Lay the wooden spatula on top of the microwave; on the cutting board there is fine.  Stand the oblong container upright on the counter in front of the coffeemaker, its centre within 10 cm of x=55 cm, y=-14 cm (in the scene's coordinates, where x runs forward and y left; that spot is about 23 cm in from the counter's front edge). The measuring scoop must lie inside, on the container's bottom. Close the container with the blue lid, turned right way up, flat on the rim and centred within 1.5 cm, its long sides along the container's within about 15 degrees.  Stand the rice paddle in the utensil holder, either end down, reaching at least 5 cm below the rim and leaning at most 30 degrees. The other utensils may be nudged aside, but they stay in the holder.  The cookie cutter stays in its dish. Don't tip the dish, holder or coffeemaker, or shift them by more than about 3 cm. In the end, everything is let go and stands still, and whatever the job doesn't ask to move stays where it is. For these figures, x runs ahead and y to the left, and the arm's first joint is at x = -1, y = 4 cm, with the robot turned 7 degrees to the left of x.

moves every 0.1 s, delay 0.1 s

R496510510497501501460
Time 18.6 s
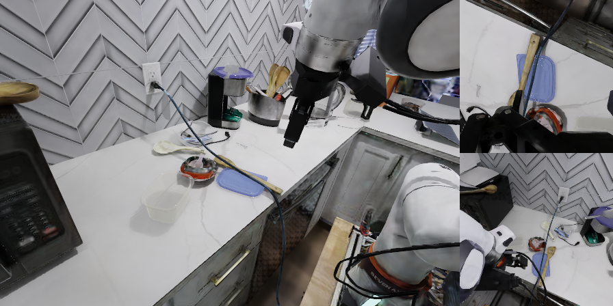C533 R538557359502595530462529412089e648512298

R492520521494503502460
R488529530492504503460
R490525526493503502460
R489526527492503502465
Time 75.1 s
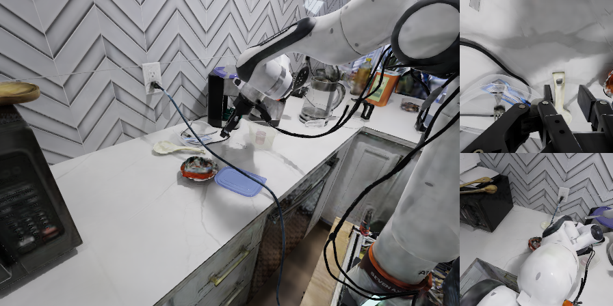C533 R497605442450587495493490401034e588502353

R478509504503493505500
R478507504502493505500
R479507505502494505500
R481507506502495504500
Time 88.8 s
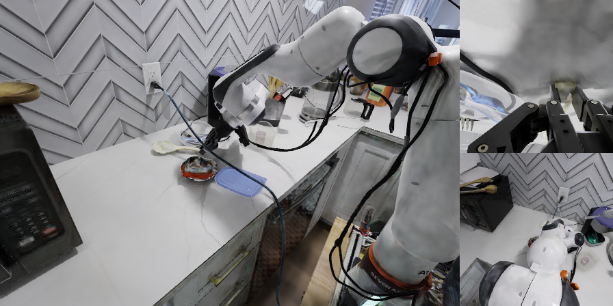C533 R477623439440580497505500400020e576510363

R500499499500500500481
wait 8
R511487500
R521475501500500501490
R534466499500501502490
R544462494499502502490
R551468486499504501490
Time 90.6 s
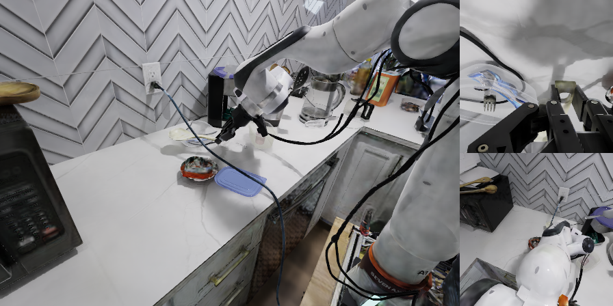C533 R494609439439580503497501400020e588501352

R542493480499508501490
R547493481499510501490
R537494485500508501490
R539495484500509502490
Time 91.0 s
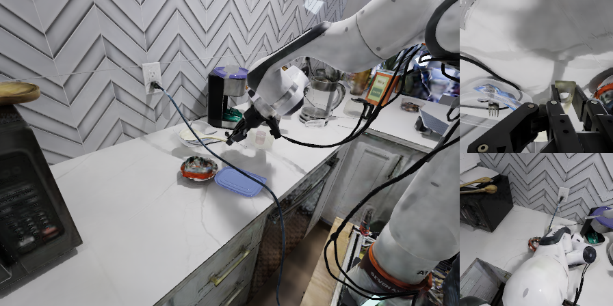C533 R505608434440580506490500400020e595498345

R541498484500510502490
R547501482500511502490
R537500486500508502490
R538501485501508502490
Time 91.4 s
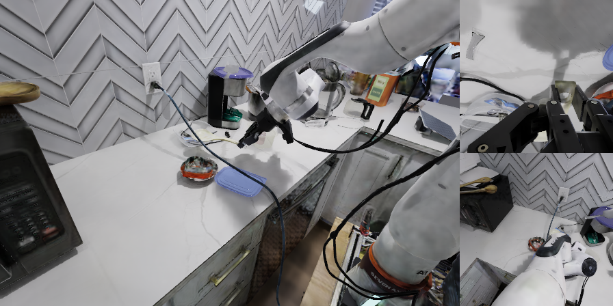C533 R516608431441580511481500402020e601496338

R540503485501509502490
R545507484501510501490
R536505487502507501490
R537505487502507501490
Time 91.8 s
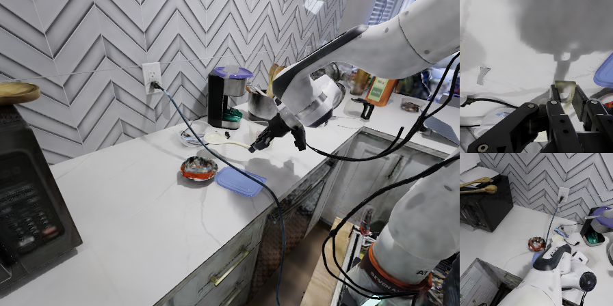C533 R527610427443580516471499404020e606495332

R539505487503508502490
R543507487503509502490
R535505489503506502490
R530506491503504501490
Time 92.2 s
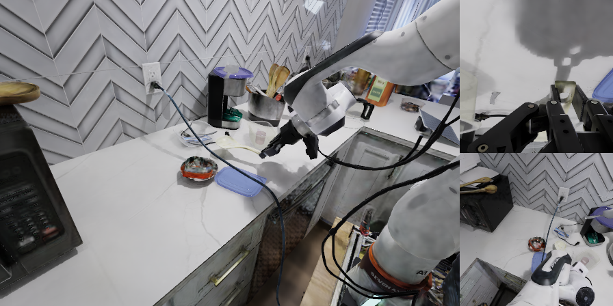C533 R537614424444580521463498407020e610495327

R526507493503503501490
R524509494503503501490
R519507496503502501490
R515507498503501501490
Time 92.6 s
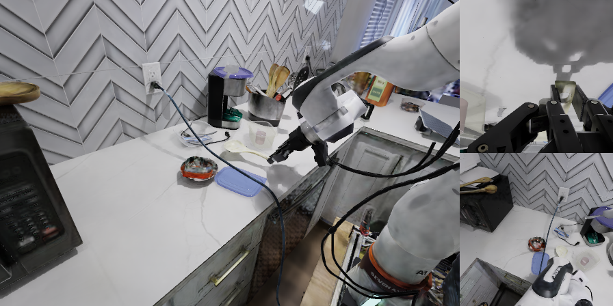C533 R544617421445580523459498409020e612495325

R512506500503500501490
R510506501503500501490
R509507502503500501490
R508507502503499501490
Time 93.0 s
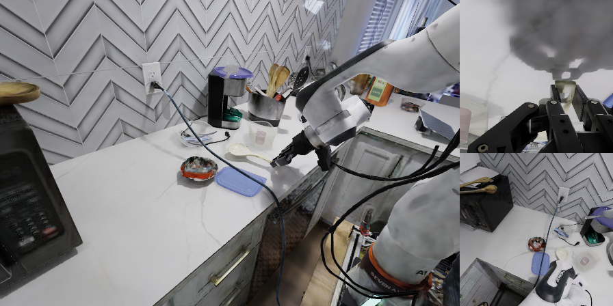C533 R547620420445580524458498409020e613495325

R507509503
R507510503
R505508503
R503506503
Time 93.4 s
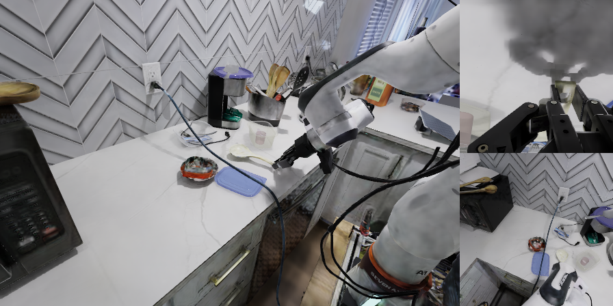C533 R549621420445580525458499409020e613495325

R501504503
R501502503502499500523
R501502504502499500523
R500502504502499501522
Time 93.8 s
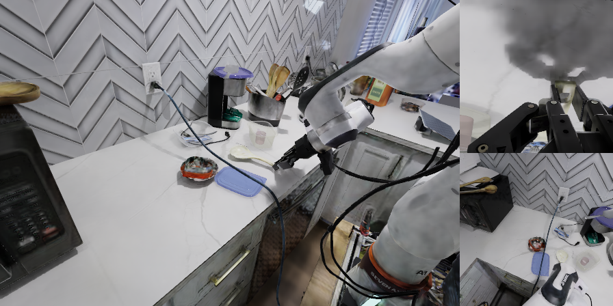C533 R549622419445580525458499409025e612495326

R501502504501500500513
R500501504
R500500503
R499499503
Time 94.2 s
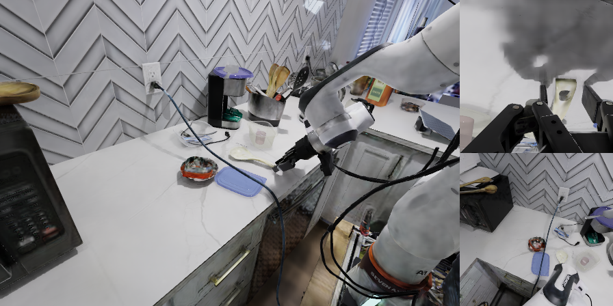C533 R549623420445579525458500409043e612495326

R499499503
hold
hold
hold
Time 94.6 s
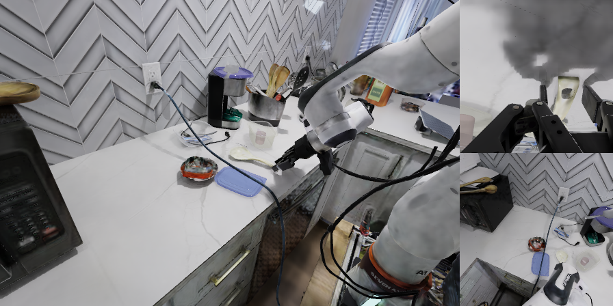C533 R549623420445579525458500409043e612495327

hold
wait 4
R502491499497499493540
R502481499494499486540
R499475500492500481540
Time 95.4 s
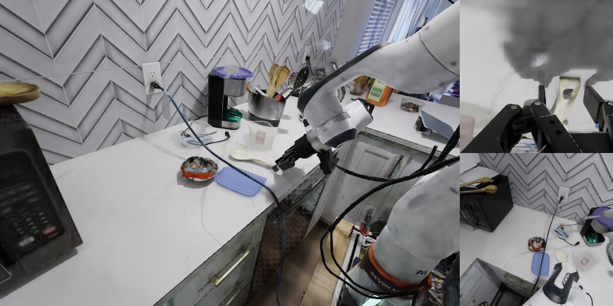C533 R550623421447581524459500409051e611495326

R494469499491501478533e489503466
R489472499490501477524
R488478501489502476514
R485487506489502476505
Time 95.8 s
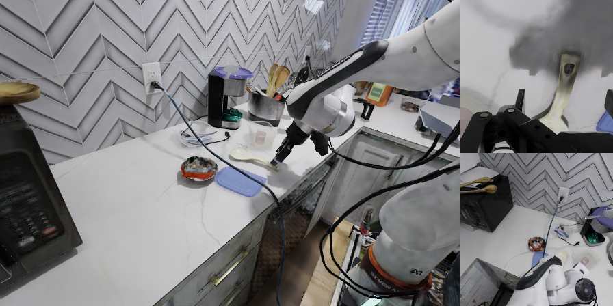C533 R547616422462591517462502408084e609495321

R483494510488502476500
R479500513488502476500
R476503516487502476500
R473504519487502476500
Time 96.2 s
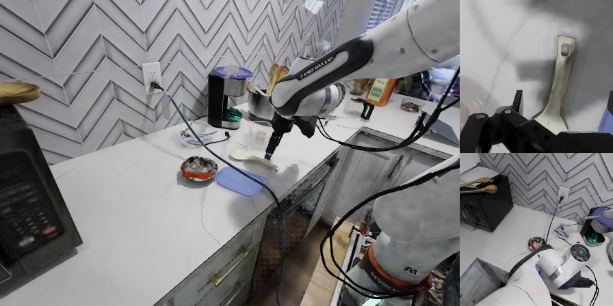C533 R541612424489599508463503407089e601496326

R472504520487502476500
R471503522488502476500
R471503522488502476500
R470503522489502475500
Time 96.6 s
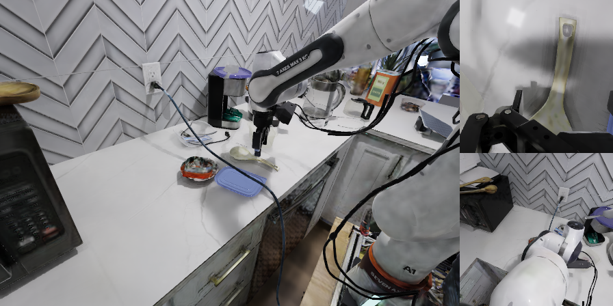C533 R535612427510599498464502407089e595497341

R469504522489502475500
R475504517492502482500
R476506516493502483500
R481505514494502483500
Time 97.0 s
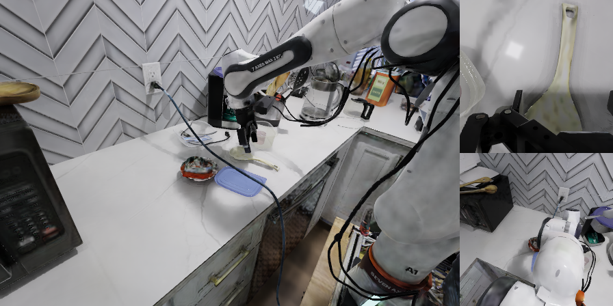C533 R527613432532594487465499406089e587506363

R482503513495502482500
R485502510497502487500
R487504509498502488500
R491503508499501489500
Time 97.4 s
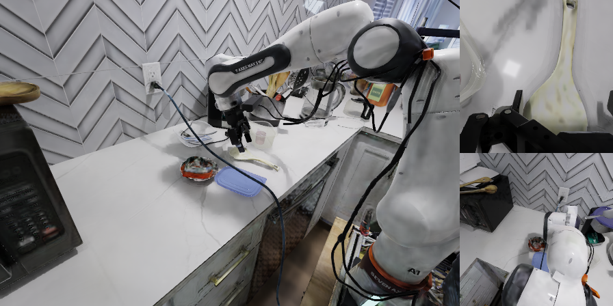C533 R522615434544588481465497406089e580516374

R492502507499501488500
R491503506500501488500
R490503506500501488500
R490504506500501489500
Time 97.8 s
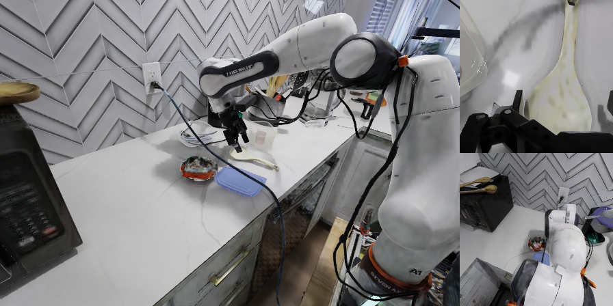C533 R520616436550583478465496406089e575522379

R492503505500501491500
R495501504501501493500
R497499503502502494500
R499497502503501495500
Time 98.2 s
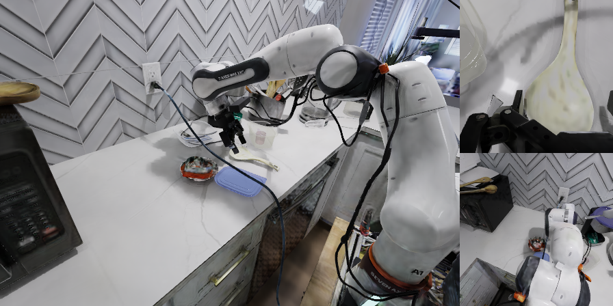C533 R518618437554580476465495406089e570528382

R500496501503501495500
R500496500503501495500
R500497500503501496500
R499499500502500497500
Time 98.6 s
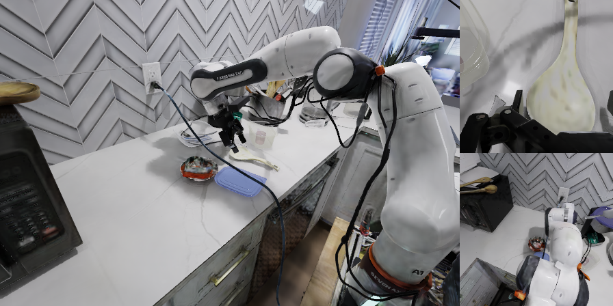C533 R518617437556579476464498407089e569529382

hold
hold
hold
hold
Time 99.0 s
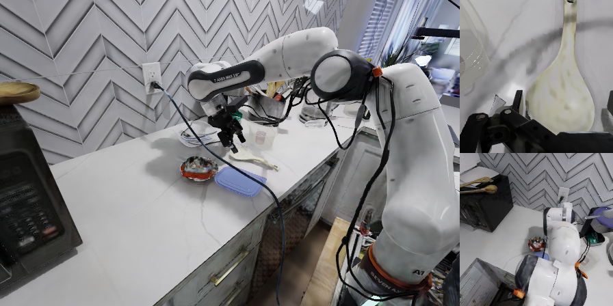C533 R518617437558578478464500407089e568530382

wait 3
R501506498
R501511498
R501512498
R501514498
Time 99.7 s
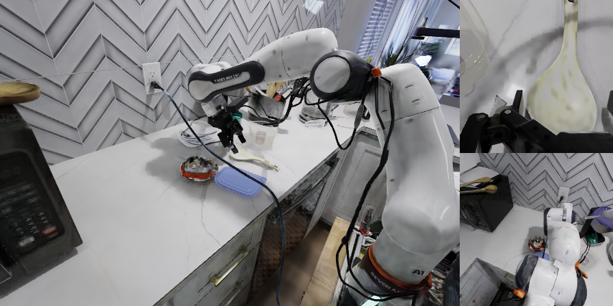C533 R518618437558578477464500407089e567531382

R500514499
R500514499
R500514500
R500514500
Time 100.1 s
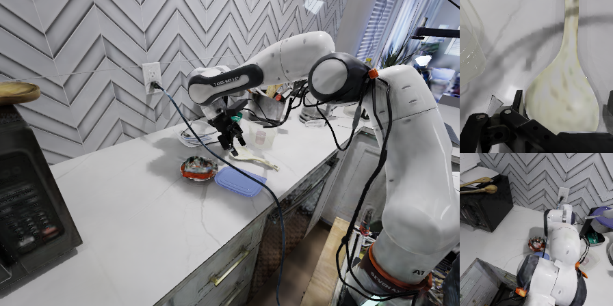C533 R518621437559577476464499407089e567532383

R500515500
R500513500
R500510500
R500507500
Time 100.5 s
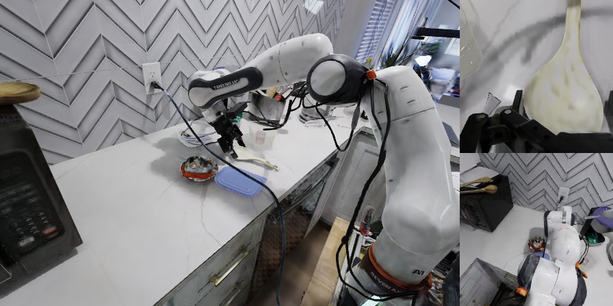C533 R518623437559577476464498407089e567533383

R500505500
R501503500
R502501500
R502498500
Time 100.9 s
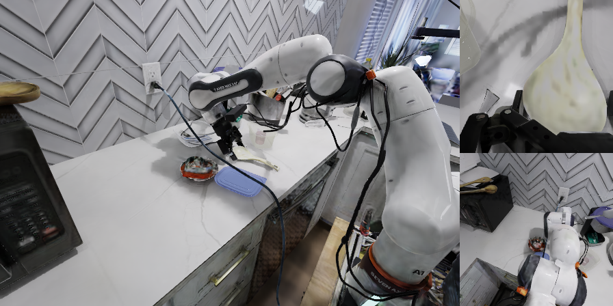C533 R518626437558578477464499407089e567533383

R502496499501499500460
R502496499501499500460
R502496499500499500460
R502498499500499500460
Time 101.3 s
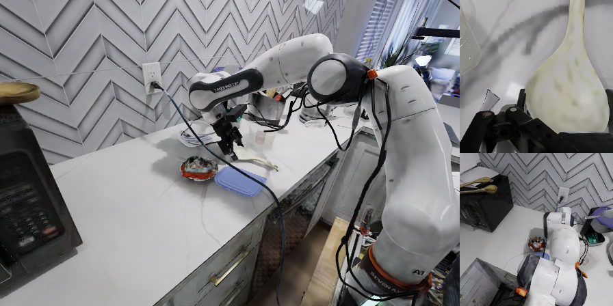C533 R518625437558578478465500406081e567532383

R501499500500500500460
R500501500500500500460
hold
hold
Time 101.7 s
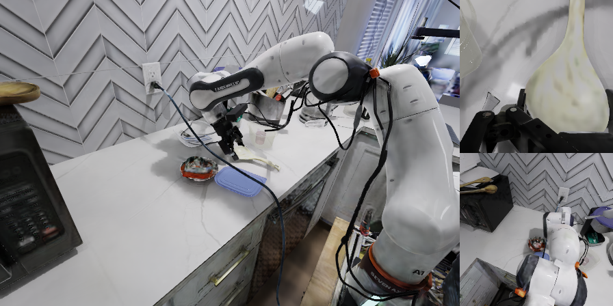C533 R518625437558578478465500406081e568531382

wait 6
R500481501
R501462501501501501490
R507445502506505504490
R513434501511509507490
R519435498514513509490
R524442494516515511490
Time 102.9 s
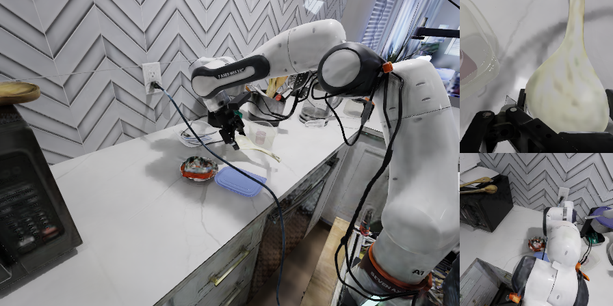C533 R518614439555581482462505407081e570526380

R526450493517515511490
R528455492518516511490
R526458493518516511490
R525459496518516512490
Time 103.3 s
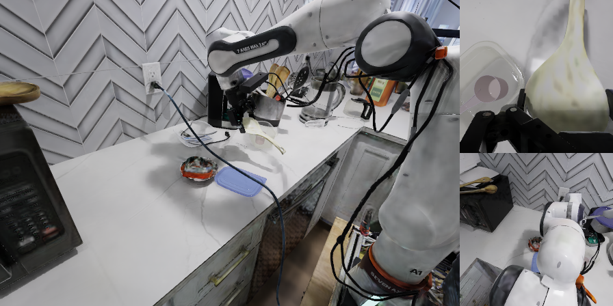C533 R523596442543590491449516416081e580511368

R523461500518516512490
R521462504518516512490
R519464509518517512490
R517465513518517513490
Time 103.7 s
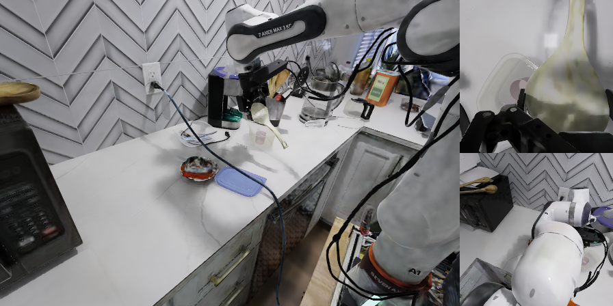C533 R530582445531595505433526431081e590501353

R514467518518517513490
R513468522517517513490
R511469526517517513490
R510470529517516513490
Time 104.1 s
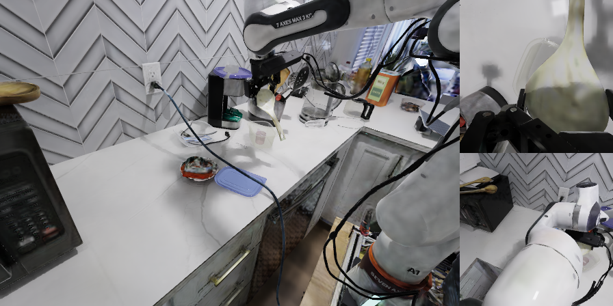C533 R535571453521596520419529449081e595498344

R509471533517516512490
R509472536517517512490
R509472538517517511490
R509472540517517511490
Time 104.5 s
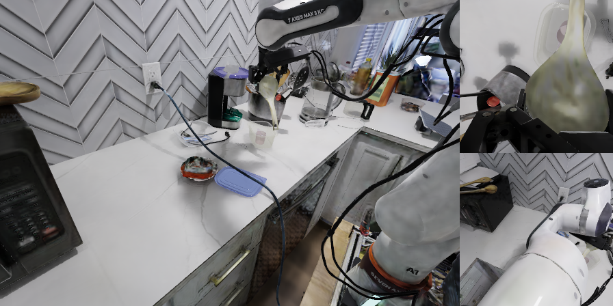C533 R538561464513593535408524469081e598497341

R509471541517517510490
R508470542517517510490
R508469543517516511490
R507468544517516511490
